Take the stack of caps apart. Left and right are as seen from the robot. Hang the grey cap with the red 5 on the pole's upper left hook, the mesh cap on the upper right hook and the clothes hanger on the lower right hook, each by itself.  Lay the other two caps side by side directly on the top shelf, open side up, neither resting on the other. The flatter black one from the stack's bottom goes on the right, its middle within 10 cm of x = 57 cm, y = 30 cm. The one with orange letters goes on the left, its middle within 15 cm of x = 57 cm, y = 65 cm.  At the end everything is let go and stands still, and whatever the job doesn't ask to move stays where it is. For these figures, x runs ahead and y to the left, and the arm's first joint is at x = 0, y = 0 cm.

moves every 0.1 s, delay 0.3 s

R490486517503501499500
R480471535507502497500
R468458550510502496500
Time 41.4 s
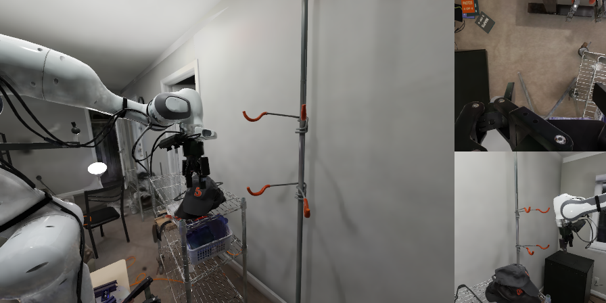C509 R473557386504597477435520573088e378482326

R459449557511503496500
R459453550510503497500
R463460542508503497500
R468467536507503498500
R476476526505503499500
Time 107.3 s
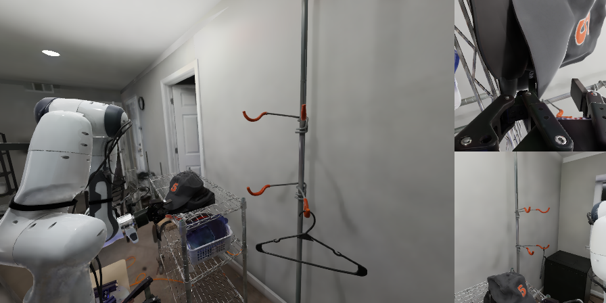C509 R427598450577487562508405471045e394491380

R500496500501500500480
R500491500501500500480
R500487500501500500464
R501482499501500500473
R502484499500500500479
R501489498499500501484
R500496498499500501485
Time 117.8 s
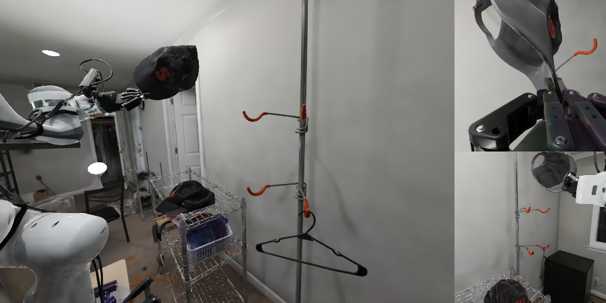C509 R430465419597485518523569432007e385495291

R509483496522492522494
R510484499521492522494
R510485501521491523494
R510485503520491523494
R510486504520491523494
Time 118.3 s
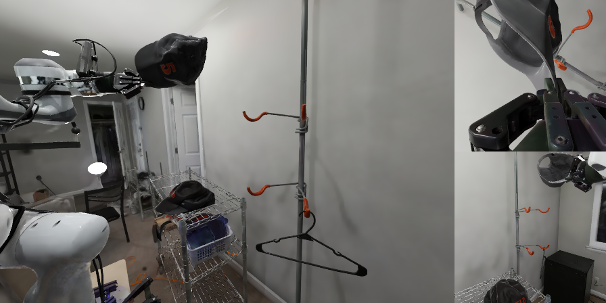C509 R434456414597501524510589455007e388497287

R509487505519492524494
R509488507519492524494
R509488509518493525494
R509488511518493525494
R510489514517493526494
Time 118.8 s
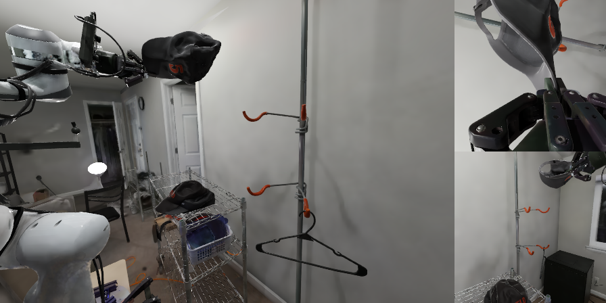C509 R439449413592518535489597479007e392497286

R510490517516493526494
R510491520516494526494
R510492522515495527494
R510493524515495527494
R510494526514496527494
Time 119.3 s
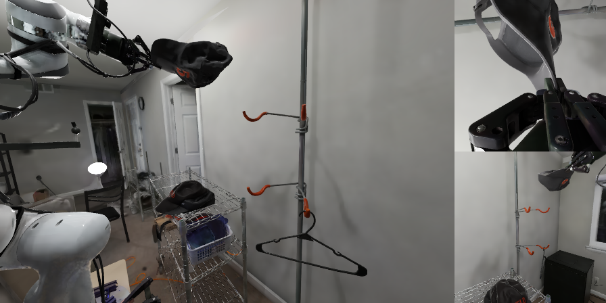C509 R446445412582535546462592498007e397496288

R511496529514497528494
R512498531513498528494
R513501534512499527494
R512502534511500524494
R509502532509501520494
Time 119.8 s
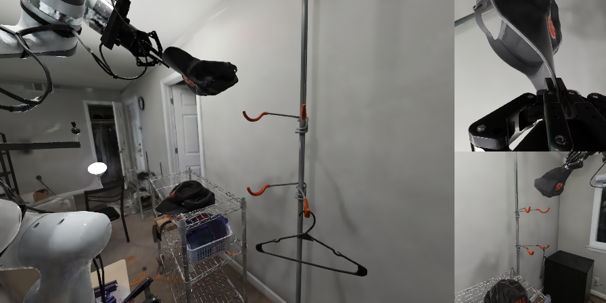C509 R453443416567549556434574512007e401493292

R505503529507501517494
R502502526506501514494
R501502523505501512494
R500502521504500510494
R499502519504500509494
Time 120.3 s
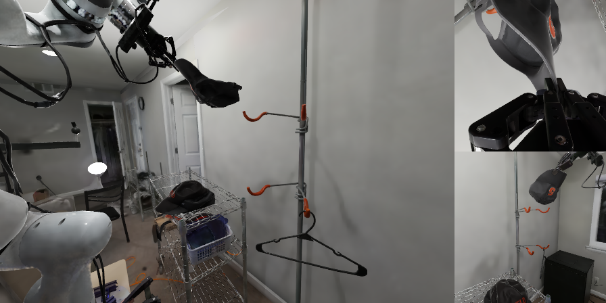C509 R459445423556557560420556522007e404490297

R499502519504500509494
R499502519504500509494
R498502518503499508494
R496501516502499506494
R494500514501498504494
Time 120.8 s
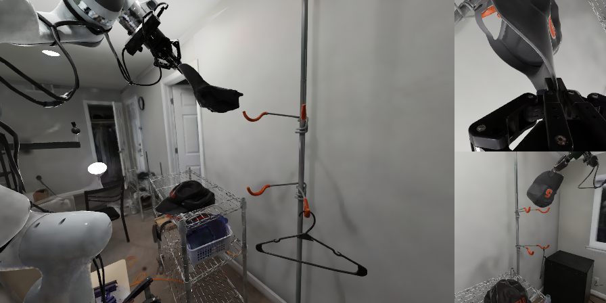C509 R462446426553559561416548526007e405489300

R492499513501498504494
R492499512501498503494
R492499512501498503494
R494500510501498502494
R497500507
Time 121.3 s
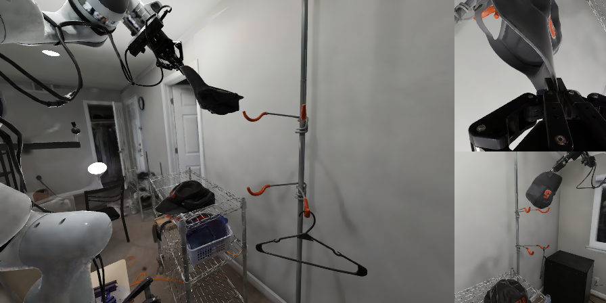C509 R462446428551560561415545527007e405488301

R499500504
hold
hold
hold
hold
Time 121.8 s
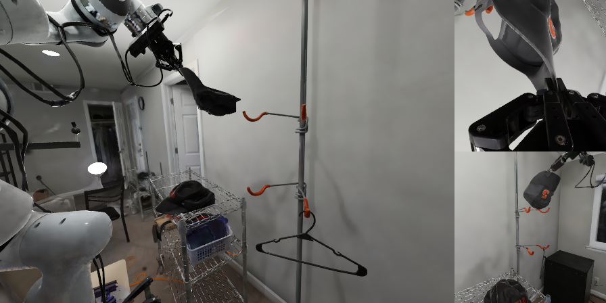C509 R461446430549561563413543526007e406487303

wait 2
R502502499
R505504500
R506505501
R507507502
R507508503
R506508503
R506509503
R506509503
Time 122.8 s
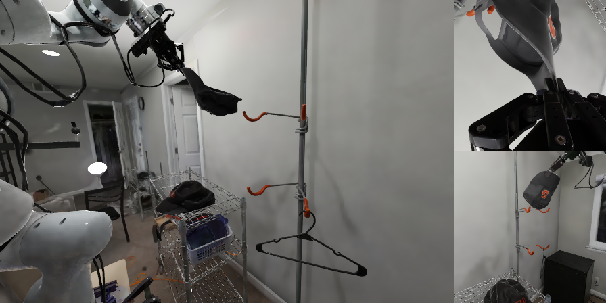C509 R463447431549560563413542527007e406487303

R506509503
R506509503
R507509502
R506508502
R506509502
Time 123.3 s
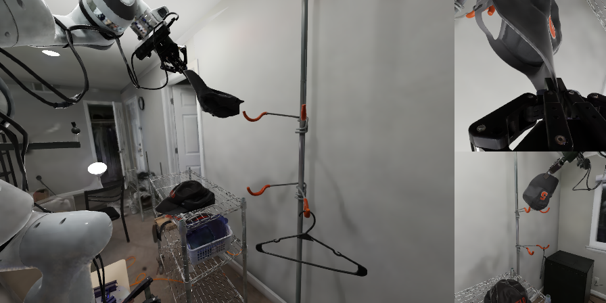C509 R465449431549560563413542527007e406487303

R506510502
R505510502
R505511501
R505511501
R505510500
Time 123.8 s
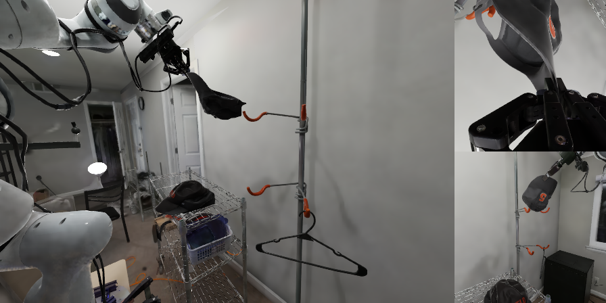C509 R468451432549561563413541528007e407488303

R505511499
R505511499
R505511498
R505512498498499498494
R506512498498499498494
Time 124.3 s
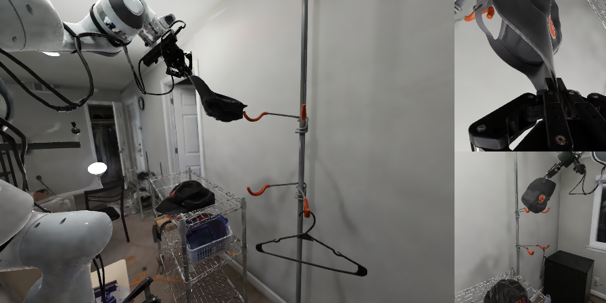C509 R469453434549561563413541528007e407488302

R505511498498499498494
R506511498499499497494
R506511497499498497494
R506511497499499497494
R507511496498499497494
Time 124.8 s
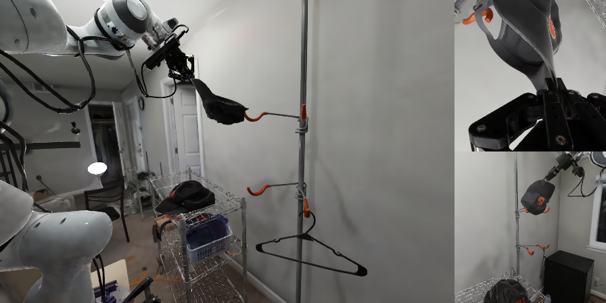C509 R471456434548561563413540528007e408488302

R508511497498499497494
R507510497498499497494
R508510497498499497494
R509509498498499497494
R509509497498499496494
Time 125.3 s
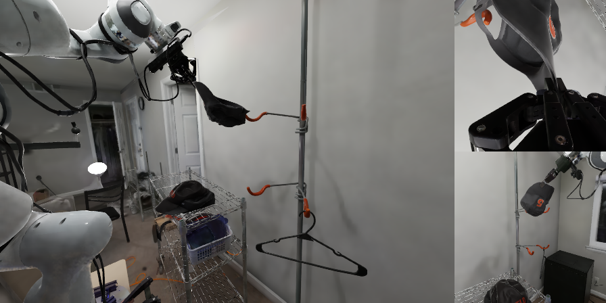C509 R473458435548561563412540528007e408488301

R507507497498499496494
R504506497498499496494
R503504496498499496494
R503503496498499496494
R503503496498499497494
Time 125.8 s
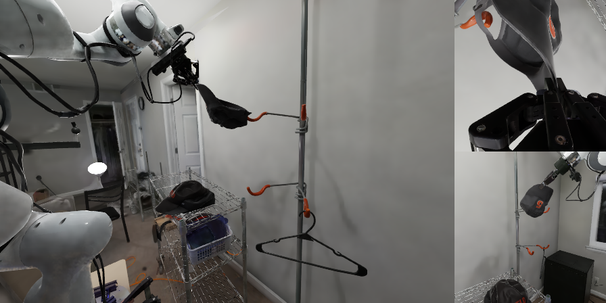C509 R474460435548562563412540528007e408488301

R503504496498499497494
R503503496499499497494
R503503496
R502501496
R502501497
hold
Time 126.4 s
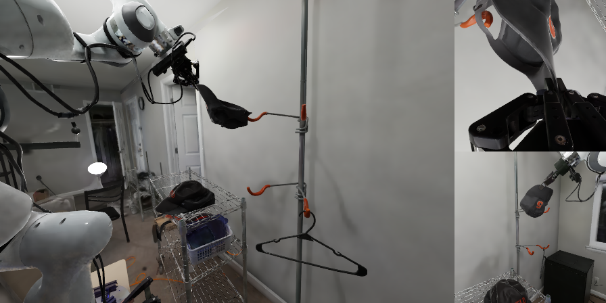C509 R475461435548561563413542526007e408489301

hold
hold
hold
hold
hold
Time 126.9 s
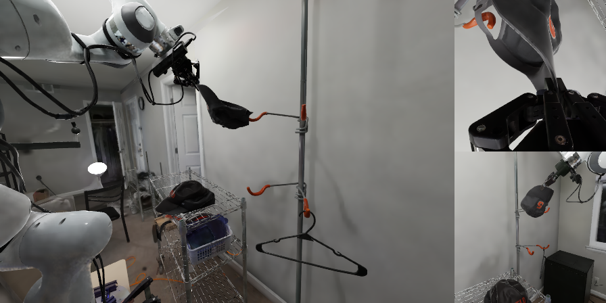C509 R475461434548561563413543526007e407489300

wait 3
R494510509500505495494
R488520517499510489494
R486524519500511489494
R485531524500512488494
R488534524501513487494
R492529518501512489494
R493532518501512488494
R495533519502512486494
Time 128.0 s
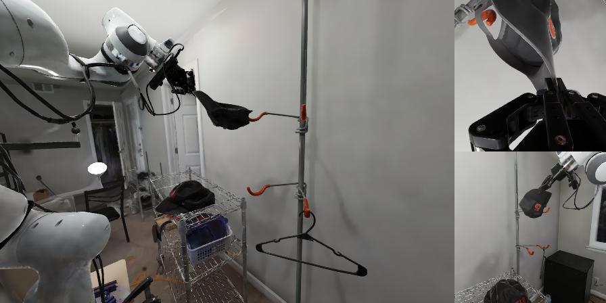C509 R471468441564553556424556534007e401488301

R497528515503511488494
R498532516503510487494
R500533516503510485494
R501528513503509486494
R502532512504508485494
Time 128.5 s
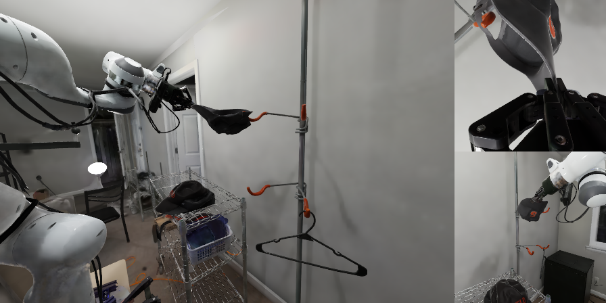C509 R468481449579541546440569542007e393485307

R504533512504507484494
R505528510504506486494
R507531509504505485494
R509532508505505483494
R508528506505505484494
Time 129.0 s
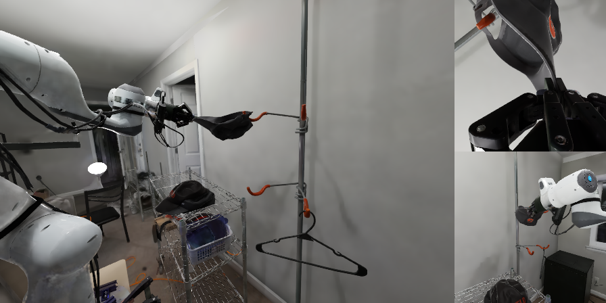C509 R469495455590523538460579546007e387483314

R510531504505505483494
R512532503506504482494
R511527502506503484494
R514529501506501483494
R516530499506500482494
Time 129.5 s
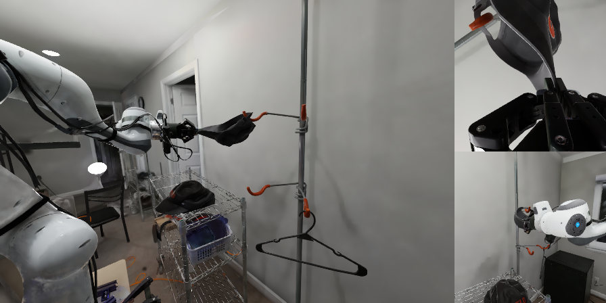C509 R472509458594502535480585548007e386481323

R514525499506500484494
R516526497506498483494
R518526497507497482494
R517523497507496483494
R520524497507496482494
